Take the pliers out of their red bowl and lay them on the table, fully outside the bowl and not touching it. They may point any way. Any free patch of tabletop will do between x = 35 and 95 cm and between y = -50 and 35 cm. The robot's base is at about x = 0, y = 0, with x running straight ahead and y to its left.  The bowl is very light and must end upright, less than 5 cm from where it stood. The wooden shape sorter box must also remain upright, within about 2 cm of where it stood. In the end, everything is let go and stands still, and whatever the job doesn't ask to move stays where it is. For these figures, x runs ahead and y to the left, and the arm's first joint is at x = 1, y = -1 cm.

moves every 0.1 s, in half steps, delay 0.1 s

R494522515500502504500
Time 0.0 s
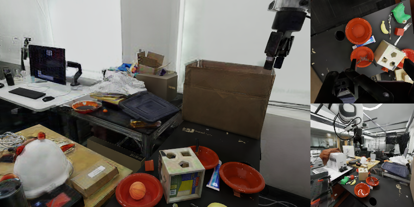C521 R591526396492600498426493433087e659427300

R487544528501504508500
R479580549502508514492
R473606563502508518492
R468624574500508520489
R467632580500508522500
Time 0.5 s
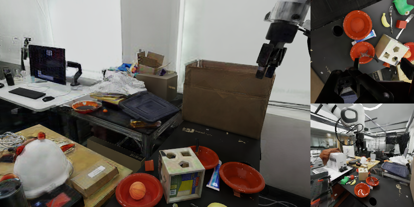C521 R588536402485599500424489436079e654428306

R463632585502510522490
R462630587502510520494
R460626589504510520490
R459624595504508520495
R459626597504508522491
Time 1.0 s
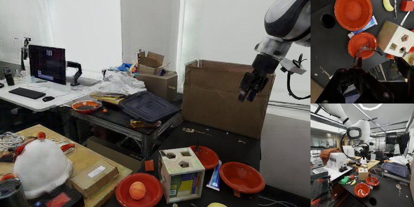C521 R583560415472596503422479442066e641434323

R457628600504508522495
R457630601505508524491
R455630604505510524500
R453630604507510523491
R454630606507510523495
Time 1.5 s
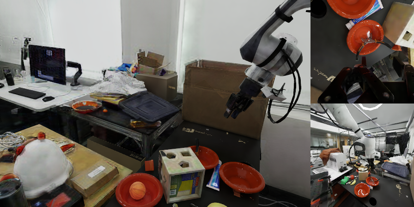C521 R577584428460591507421470446054e629447342

R452630606507510525491
R452632606507510525495
R454628606507512525491
R456626606509512525495
R460604593508510521494
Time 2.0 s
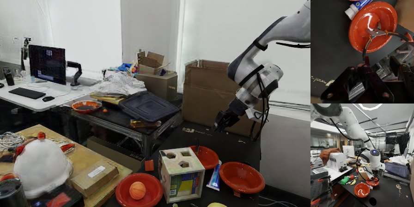C521 R570607442449585511423460451041e627468361

R465584582508508519500
R473550563508506513500
R479522547507504509500
R484504532507504507500
R487494524505502506500
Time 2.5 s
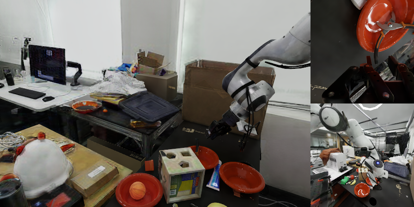C521 R567620451444581514424455453037e628484369

R490492519504502504500
R494494517
R497498512
R499502508
R500504504
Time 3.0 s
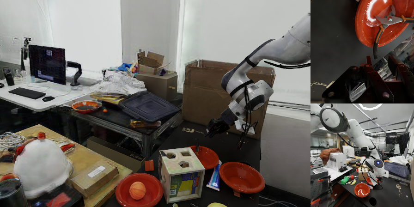C521 R565619453442580516424455453037e628485369

hold
hold
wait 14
R486512504
R473528509
R457546515
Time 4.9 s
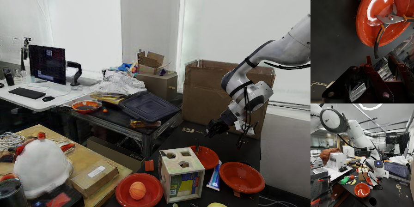C521 R565620454442580516424455453037e627486370

R448562522498500500500
R452568524
R461566525
R468558524
R474550523
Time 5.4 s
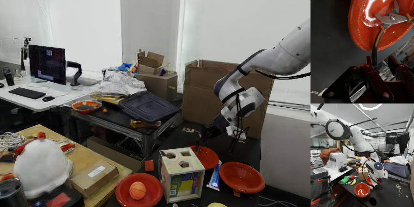C521 R557628455441579516425454452037e624495370

R482536520
R490524517
R496516515
R499510512
R501510508
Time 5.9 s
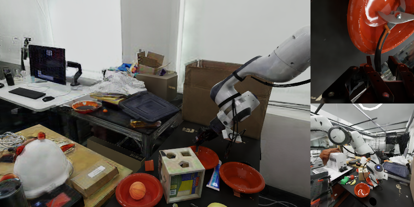C521 R554632457441579516425454452037e622501370

R500510504
R498508500498500500462
R498506498498500500462
R500502498498500500464
R500498500500500500475
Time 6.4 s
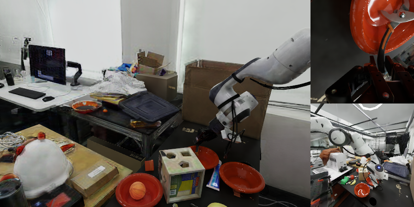C521 R554633458442580516424454453020e621503370

R500496500500500502485
R502498498500500502486
R502498498500500502486
R502498498500500502486
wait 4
R502474498
R500450498
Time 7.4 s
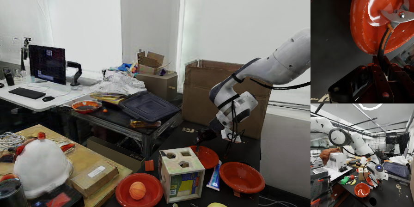C521 R554633458442580516424454454014e621502370

R498414496
R497382494
R505364489494506501490
R518360484486516500490
R534388480478528500490
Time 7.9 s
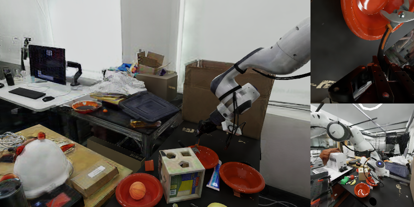C521 R554621460441579518424454454014e622495369

R546418477472534499490
R547452474470536499490
R545472475470536499490
R536482478476532499490
R526484481480526500490
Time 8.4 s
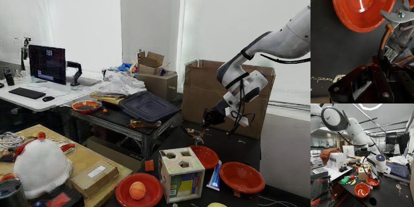C521 R561610460444580519418448476014e624482367

R512482485486518500490
R505480487490512499490
R501478490494508499490
R499478490496506498490
R497478490
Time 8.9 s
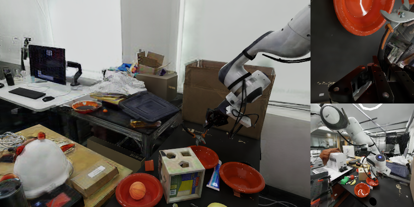C521 R564611459445581519416447486014e624481367

R499478492
R497480492
R499486494
R500494496
hold
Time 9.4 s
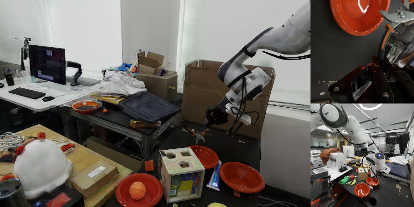C521 R563608458446582519416447488014e623479365

R502504500
R502504502
R500504502
R498502504
R498502504
R498502504
R498502504
R498502504
R498502504
R498502504
R496502504
R496502504
R496502502
R496502502
R498502502
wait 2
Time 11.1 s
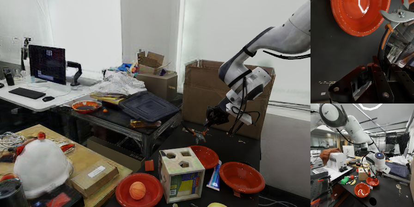C521 R564608458446582519416447489014e624478365

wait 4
R510502501494508501490
R520502502488518501490
R536504502478536502490
R550506500470548501490
R560506499464556502490
